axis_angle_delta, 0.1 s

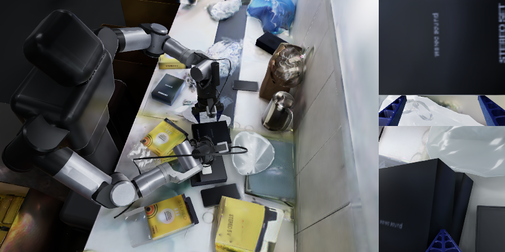R 480 112 102, 34 65 -68, 41 -75 -52, 0. L 432 244 109, 18 -35 -92, -94 -34 -5, 85. Camera 491 -474 1159, -11 54 -84, 98 21 0

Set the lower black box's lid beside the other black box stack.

right position: 0.0 1.2 0.0; rotation: 0.95 -0.13 0.27 0.7
left position: 0.2 0.6 0.0; rotation: -0.87 -0.38 0.30 1.1; gripper: 8.6
